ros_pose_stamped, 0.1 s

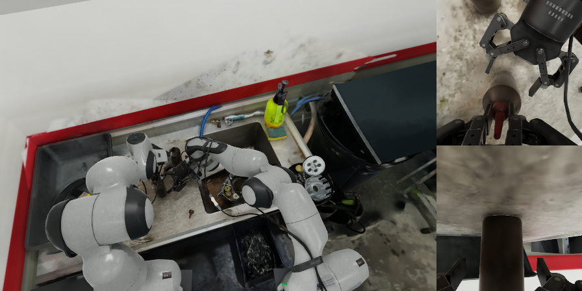R 469 326 63, -47 79 -39, -86 -50 1, 90. L 459 344 150, 0 0 -100, -52 -85 0, 24. Camera -93 42 1256, 56 0 -83, -2 -100 -1
right_pose: {position: {x: 0.4694, y: 0.3258, z: 0.0635}, orientation: {x: -0.721, y: 0.418, z: 0.481, w: 0.272}}
right_gripper: {position: 0.0896}
left_pose: {position: {x: 0.4588, y: 0.3443, z: 0.1502}, orientation: {x: 0.963, y: -0.270, z: 0.000, w: 0.002}}
left_gripper: {position: 0.0243}

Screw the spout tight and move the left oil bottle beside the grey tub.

right_pose: {position: {x: 0.4886, y: 0.2925, z: 0.0835}, orientation: {x: -0.716, y: 0.416, z: 0.487, w: 0.279}}
left_pose: {position: {x: 0.4864, y: 0.3677, z: 0.1694}, orientation: {x: 0.961, y: -0.277, z: 0.000, w: -0.002}}
left_gripper: {position: 0.0001}
